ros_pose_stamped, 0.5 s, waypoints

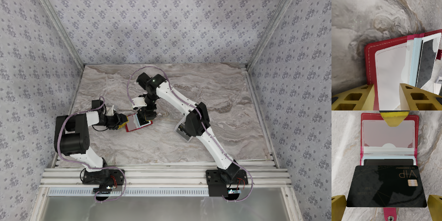R 326 112 91, -13 36 -93, 94 34 0, 84. L 294 225 21, 28 -66 -70, 24 -66 71, 23. Camera -167 -1 955, 50 0 -87, 0 -100 0
right_pose: {position: {x: 0.3256, y: 0.1119, z: 0.0912}, orientation: {x: -0.561, y: -0.805, z: -0.113, w: 0.157}}
right_gripper: {position: 0.0843}
left_pose: {position: {x: 0.2942, y: 0.2253, z: 0.0205}, orientation: {x: 0.907, y: 0.166, z: 0.085, w: 0.378}}
left_gripper: {position: 0.0230}

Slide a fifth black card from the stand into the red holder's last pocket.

right_pose: {position: {x: 0.3238, y: 0.1235, z: 0.0738}, orientation: {x: -0.561, y: -0.802, z: -0.113, w: 0.173}}
right_gripper: {position: 0.0815}
left_pose: {position: {x: 0.2855, y: 0.2261, z: 0.0101}, orientation: {x: 0.913, y: 0.173, z: 0.067, w: 0.363}}
left_gripper: {position: 0.0225}
